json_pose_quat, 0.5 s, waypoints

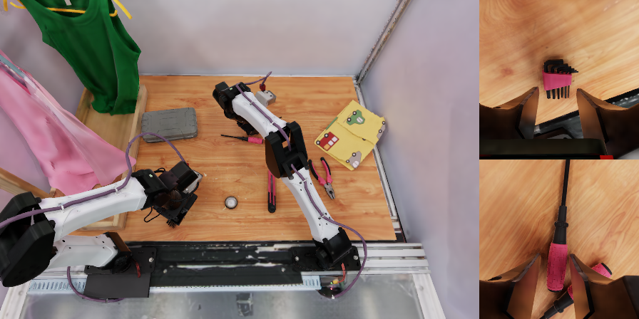R 470 -108 20, 34 -56 -75, -79 -60 9, 37. L 131 159 30, 16 -8 -98, -53 -85 -1, 47. Camera -101 -30 844, 47 -2 -88, -1 -100 2
{"right": {"position": [0.470, -0.108, 0.020], "rotation": [0.193, 0.846, -0.401, 0.293], "gripper": 0.037}, "left": {"position": [0.131, 0.159, 0.030], "rotation": [0.017, 0.958, -0.273, 0.087], "gripper": 0.047}}

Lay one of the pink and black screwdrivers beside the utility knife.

{"right": {"position": [0.464, -0.117, 0.008], "rotation": [0.191, 0.819, -0.449, 0.300], "gripper": 0.036}, "left": {"position": [0.165, 0.161, 0.088], "rotation": [0.015, 0.966, -0.222, 0.129], "gripper": 0.088}}
